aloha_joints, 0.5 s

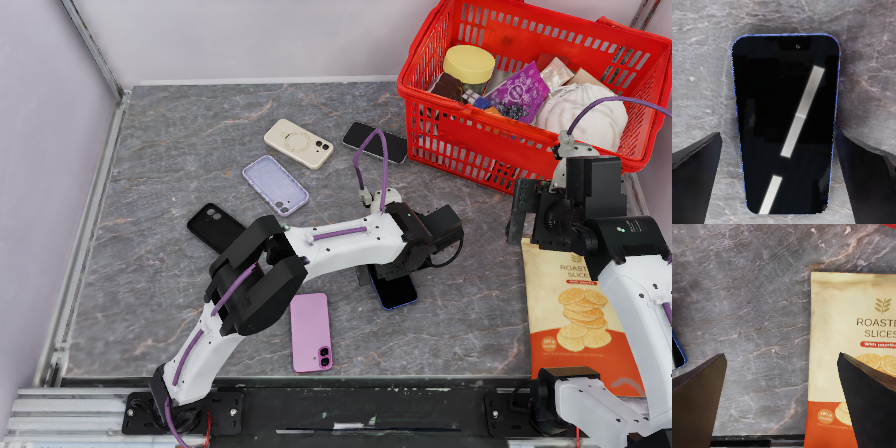R joints 3 58 55 -47 1 9, 259 -284 183, 64 3 -77, -7 -99 -9, 83. L joints -60 127 98 -55 -31 -76, 269 -46 27, 47 18 -86, 31 -95 -3, 83. Camera -163 13 957, 49 3 -87, 1 -100 -3
[-1.052, 2.224, 1.712, -0.964, -0.533, -1.329, 1.00, 0.057, 1.019, 0.955, -0.814, 0.017, 0.163, 1.00]

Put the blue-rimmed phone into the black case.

[-1.054, 2.222, 1.695, -0.931, -0.526, -1.326, 1.00, 0.057, 1.019, 0.954, -0.814, 0.017, 0.163, 1.00]
